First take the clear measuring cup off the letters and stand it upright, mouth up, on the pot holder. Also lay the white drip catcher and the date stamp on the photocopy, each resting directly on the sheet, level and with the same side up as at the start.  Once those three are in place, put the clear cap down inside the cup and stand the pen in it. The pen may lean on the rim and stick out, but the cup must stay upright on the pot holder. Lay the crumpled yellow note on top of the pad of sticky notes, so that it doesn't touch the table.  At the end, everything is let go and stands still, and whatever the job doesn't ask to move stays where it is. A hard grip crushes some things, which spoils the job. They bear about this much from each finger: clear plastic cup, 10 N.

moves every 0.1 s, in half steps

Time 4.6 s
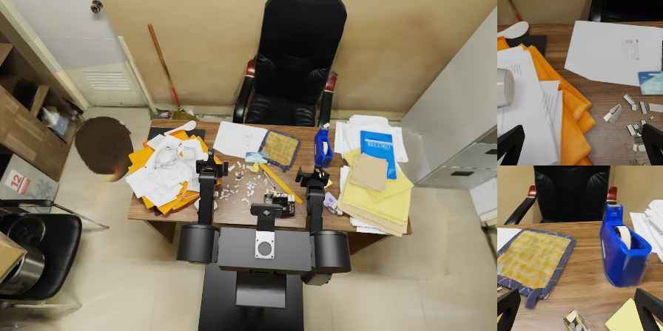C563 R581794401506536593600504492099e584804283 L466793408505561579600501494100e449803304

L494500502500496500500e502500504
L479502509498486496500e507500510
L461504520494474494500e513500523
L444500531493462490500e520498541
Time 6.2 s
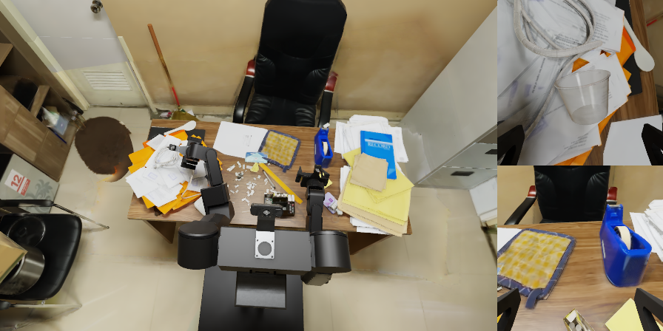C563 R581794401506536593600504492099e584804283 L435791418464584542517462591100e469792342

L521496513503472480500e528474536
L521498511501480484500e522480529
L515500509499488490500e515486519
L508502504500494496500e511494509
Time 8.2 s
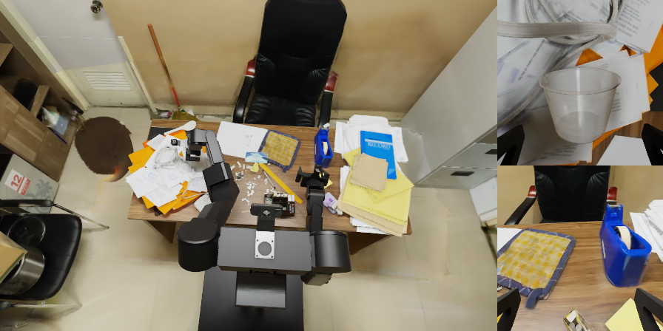C563 R581794401506536593600504492099e584804283 L435802426469594513497485599100e474778358

L474556502464494498489e484458541
L476546497468496500489e488456541
L498534502477496491495
L494528500482498497500
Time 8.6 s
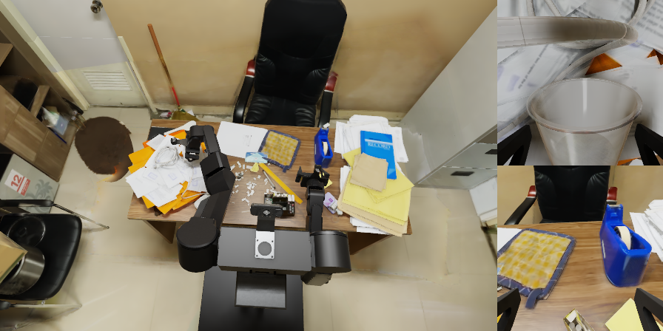C563 R581794401506536593600504492099e584804283 L432810427470595495493504600088e471771365

L484516497490498501500
L488506497e498496504
L492502496e506500500
hold
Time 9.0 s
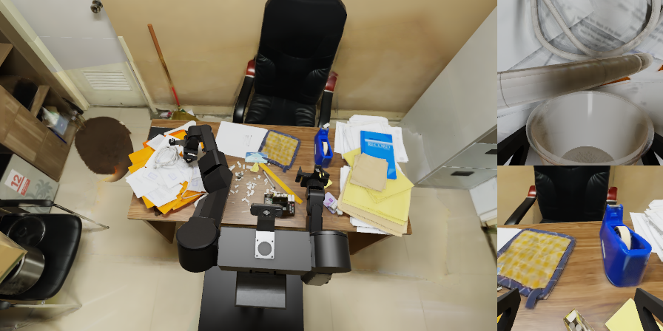C563 R581794401506536593600504492099e584804283 L430811426470595491492507599088e469769367

hold
hold
hold
L498498500500500500483
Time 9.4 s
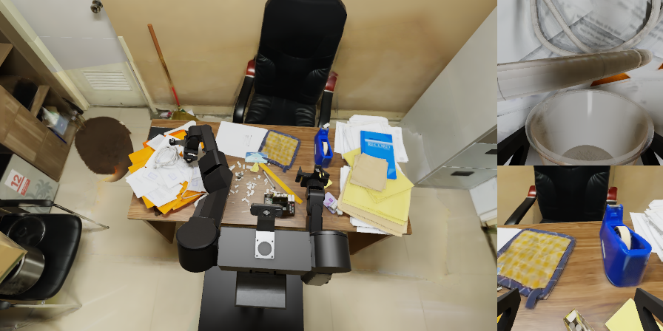C563 R581794401506536593600504492099e584804283 L431811426470595491492507599084e469769367

L500500500500500500483
L498498500500500502492
hold
hold
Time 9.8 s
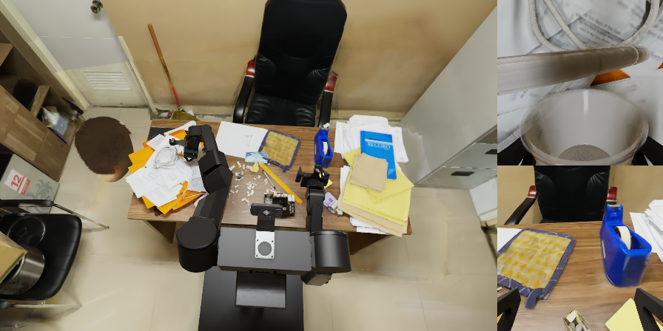C563 R581794401506536593600504492099e584804283 L430811426470595491492507599072e469769367

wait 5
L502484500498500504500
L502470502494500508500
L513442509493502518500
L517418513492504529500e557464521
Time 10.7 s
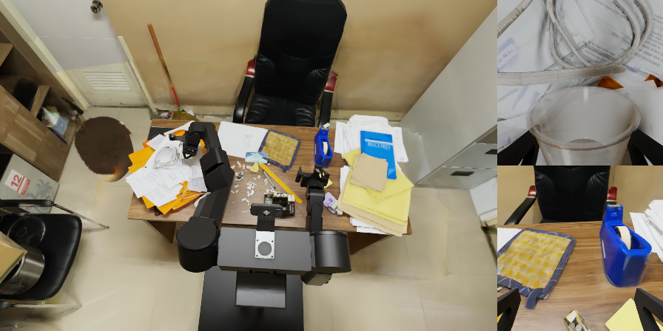C563 R581794401506536593600504492099e584804283 L428801426455588486491511599072e472768368

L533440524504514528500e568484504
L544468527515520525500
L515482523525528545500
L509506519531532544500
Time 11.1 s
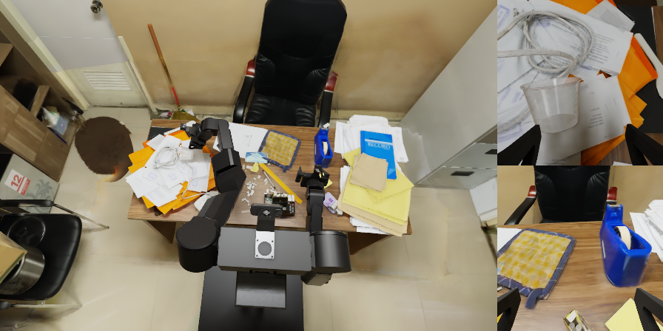C563 R581794401506536593600504492099e584804283 L435792435435576508507495600072e482769365

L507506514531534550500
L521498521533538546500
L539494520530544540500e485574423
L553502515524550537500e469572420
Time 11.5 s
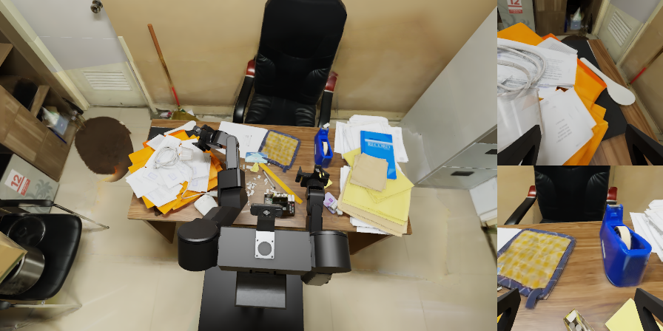C563 R581794401506536593600504492099e584804283 L441791441425551541535479591072e482782353

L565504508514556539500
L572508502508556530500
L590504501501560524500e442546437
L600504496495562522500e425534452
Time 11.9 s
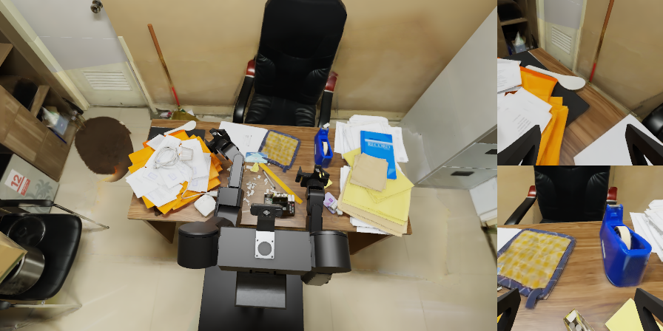C563 R581794401506536593600504492099e584804283 L460790445441533574574484565072e476793339

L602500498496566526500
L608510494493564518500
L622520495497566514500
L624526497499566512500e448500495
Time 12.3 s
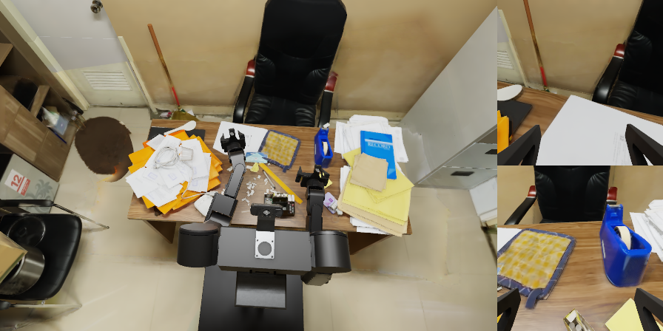C563 R581794401506536593600504492099e584804283 L489789447486527595599498515072e465796335

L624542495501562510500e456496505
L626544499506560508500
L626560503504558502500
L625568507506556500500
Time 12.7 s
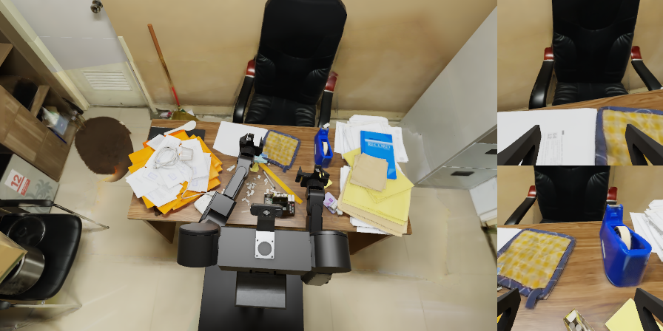C563 R581794401506536593600504492099e584804283 L515794446526520594597499474072e460795337

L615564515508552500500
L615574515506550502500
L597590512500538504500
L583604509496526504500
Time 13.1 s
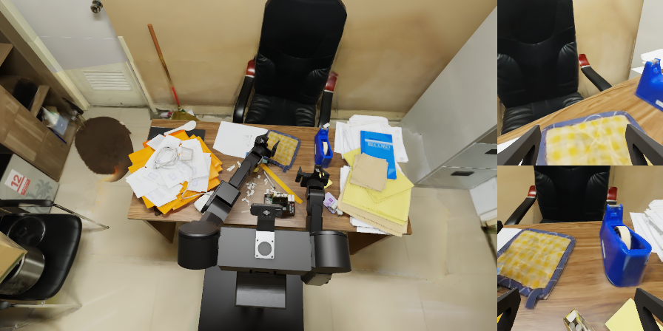C563 R581794401506536593600504492099e584804283 L539802448558509581581502441072e464787349

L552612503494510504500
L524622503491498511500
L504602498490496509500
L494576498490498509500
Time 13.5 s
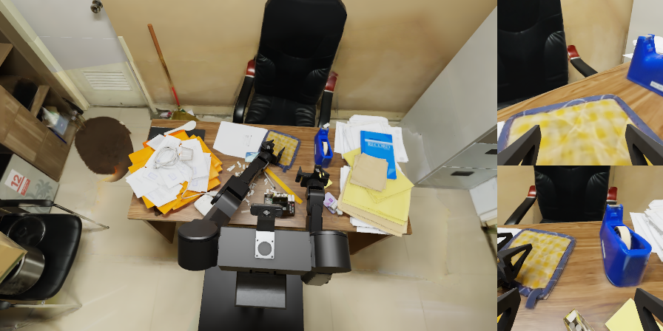C563 R581794401506536593600504492099e584804283 L549819449562510578578501437072e475780356

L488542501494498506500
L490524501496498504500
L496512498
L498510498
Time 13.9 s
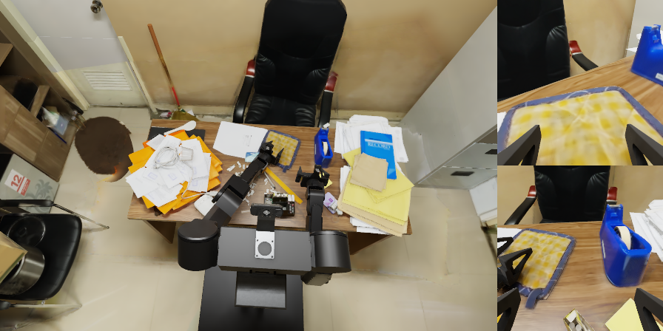C563 R581794401506536593600504492099e584804283 L548822449561511578579502438072e477779357

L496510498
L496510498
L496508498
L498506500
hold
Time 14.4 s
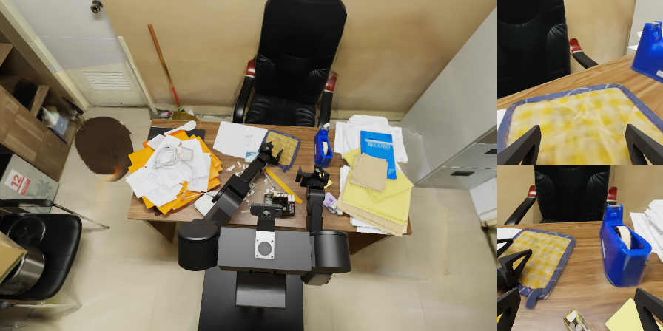C563 R581794401506536593600504492099e584804283 L547823449561512578579502438072e477779357

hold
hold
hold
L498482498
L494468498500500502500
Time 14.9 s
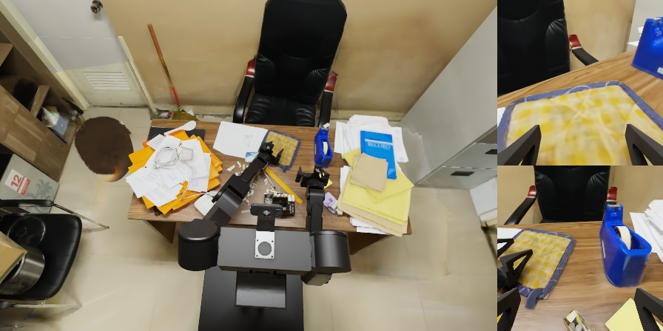C563 R581794401506536593600504492099e584804283 L548821449561514578578502438072e475780356

L473428492502496500500
L449424481496490500500
L412416471500476498508
L388408472504464498508
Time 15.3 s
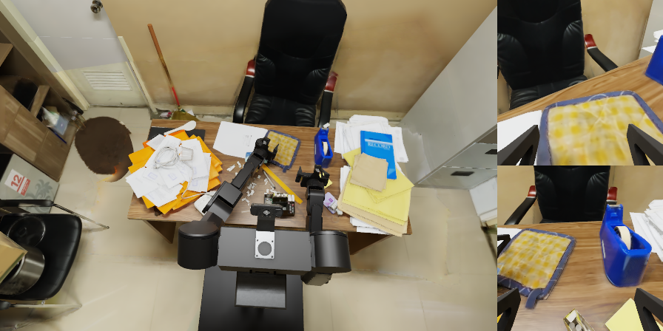C563 R581794401506536593600504492099e584804283 L539810448553521582583504445074e466787349

L374424463504458498513
L363448460500452502510
L359462458496450500512
L361462458496450496508
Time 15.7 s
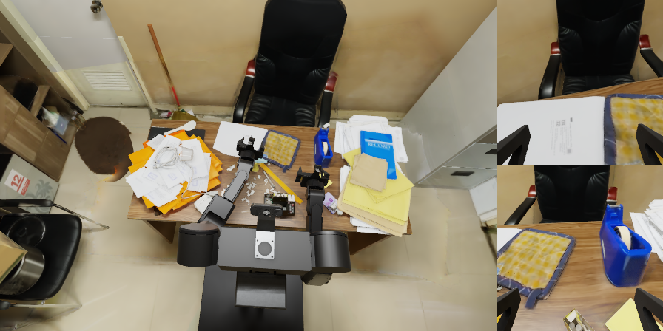C563 R581794401506536593600504492099e584804283 L510797442517524596598507481092e458796334

L357464458493446490511
L357468454491444484507
L361474452489444477500e496514462
L369476450486444469500e502510474
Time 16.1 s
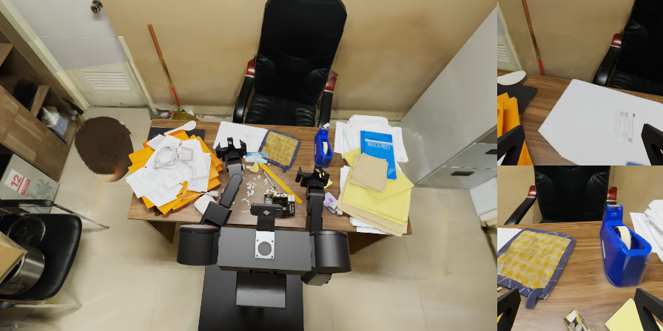C563 R581794401506536593600504492099e584804283 L484792436484531594598497517099e457799327

L379478453486446467500
L385482455488444463500
L399488460490446461500
L406484467494446458500
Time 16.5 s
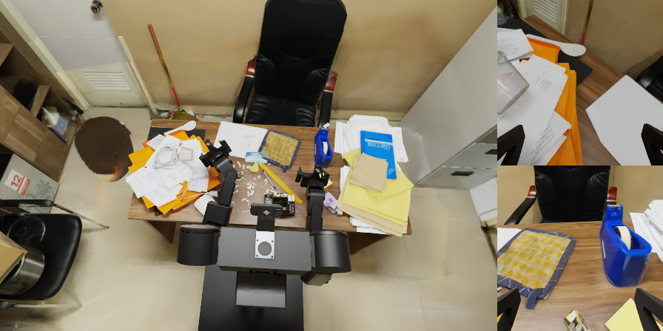C563 R581794401506536593600504492099e584804283 L459791425457552574577477560099e462799327

L415480477496444458500e511482545
L425488480495446456500e503476552
L435498486494450462500
L435512484492448460500
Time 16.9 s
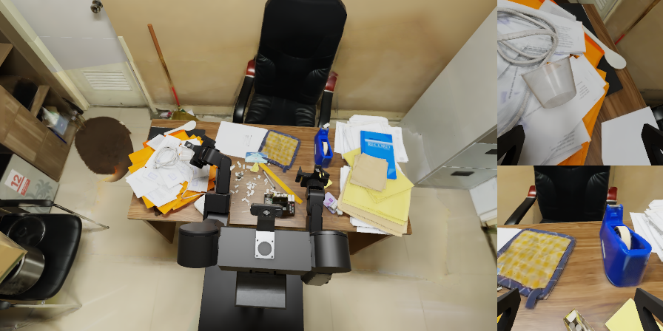C563 R581794401506536593600504492099e584804283 L444788420450568554539462584099e465795337

L457520486494458462500
L465516490494466468500
L471514490495476478500e549484521
L482510495497484484500e553486515
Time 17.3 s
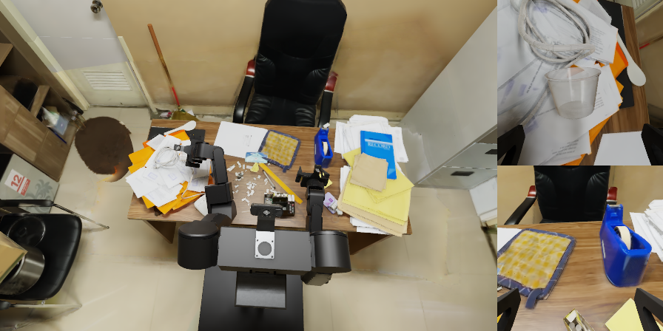C563 R581794401506536593600504492099e584804283 L437789419453578541512459590099e471791343

L502512494497492488500
L496508496
L492508496
L492506496
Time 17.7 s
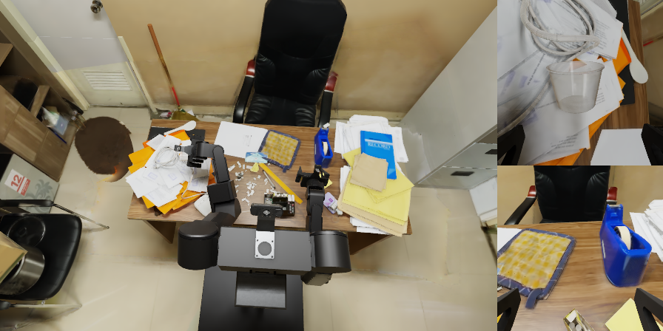C563 R581794401506536593600504492099e584804283 L438790419455580540510459591099e475790344

L492506496
L492504496
L494504496
L496502498
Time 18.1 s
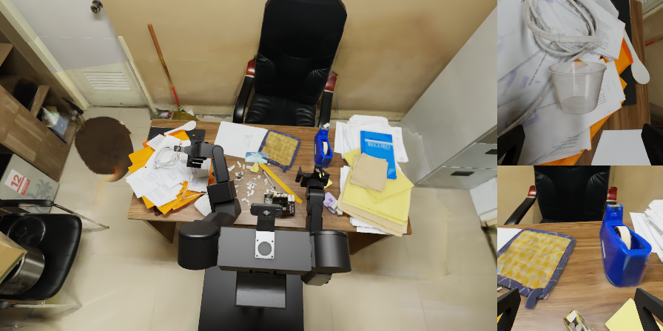C563 R581794401506536593600504492099e584804283 L438790419455580540509460591099e475790344

L496502498
hold
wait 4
L496510504496498496500
L490518509490496495500
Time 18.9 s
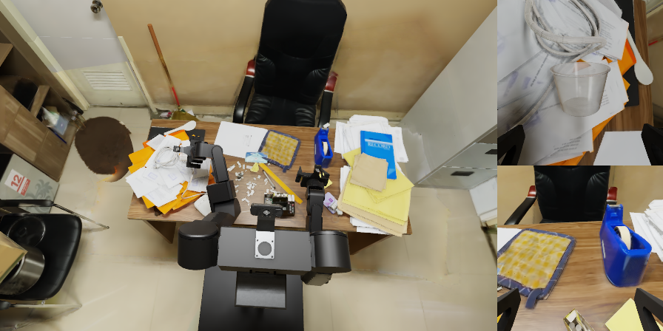C563 R581794401506536593600504492099e584804283 L437792418456581537508462592099e475789345

L477532523477492489500
L470544536469490482500e504450566
L470552534465490480500e504442572
L485558525465490478500
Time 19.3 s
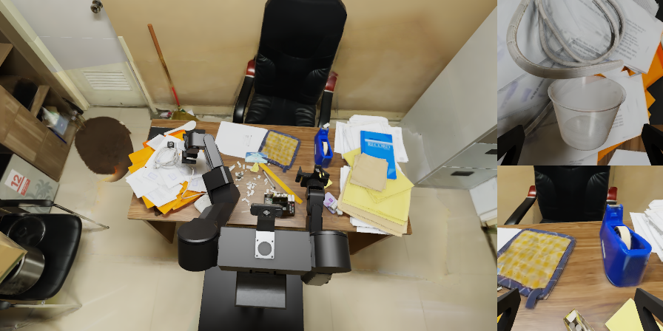C563 R581794401506536593600504492099e584804283 L430800423463591517497481598099e474781355

L495552514467494482489
L490540509471494488489
L496532508477494489495e500454540
L498528508479496489500e502452540
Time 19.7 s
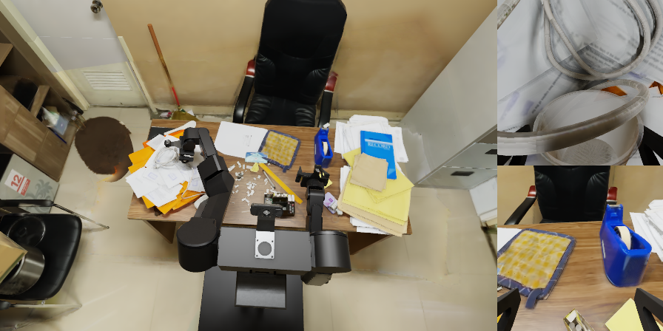C563 R581794401506536593600504492099e584804283 L426808424469595497490500599088e470773363

L515522509487496483500
L506516506487500491500
L496510500492498496500
L498500504e503488510
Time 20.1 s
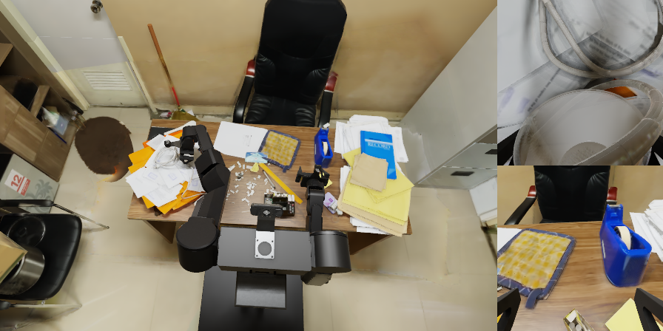C563 R581794401506536593600504492099e584804283 L426811424474596489488508599088e468769367

L506494508e512492505
L512494507
L512496507
L512496505
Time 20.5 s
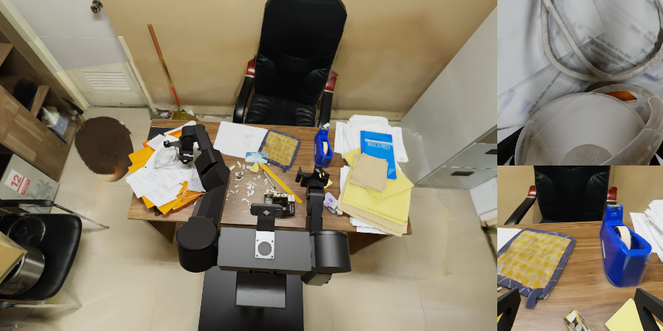C563 R581794401506536593600504492099e584804283 L426811424475596489487508599088e468768368

L510496505
L504496504
L498494502
hold
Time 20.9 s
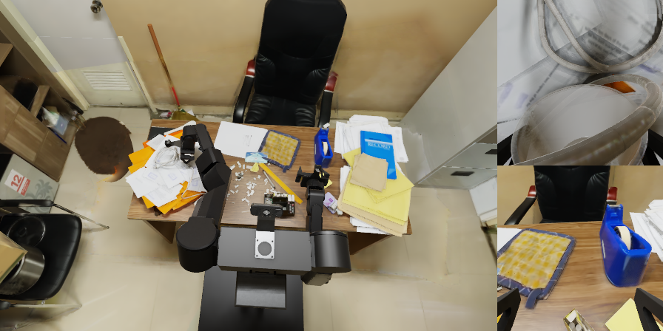C563 R581794401506536593600504492099e584804283 L427811425475596489488508599088e469768368

hold
hold
hold
L500500500500500500483
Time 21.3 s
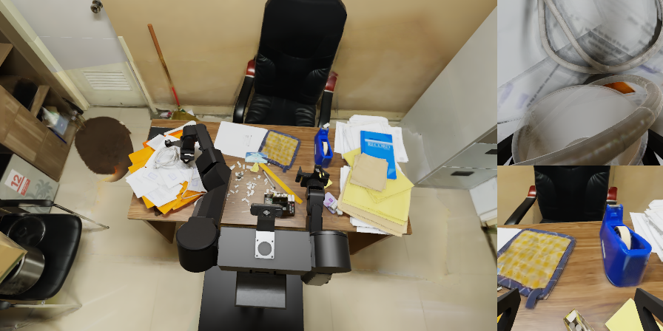C563 R581794401506536593600504492099e584804283 L427811425475596489488508599088e469768368

L500500500500500500483
L500500500500500500491
hold
hold
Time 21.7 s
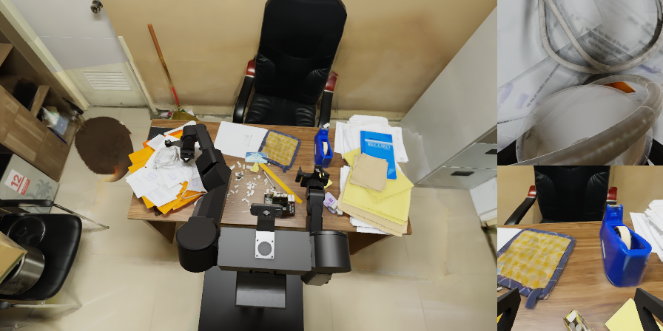C563 R581794401506536593600504492099e584804283 L427811425475596489488508599073e469767368

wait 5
L506486500496498504500
L512472501492498508500
L533446510489498517500
L547426511486498527500e558446529
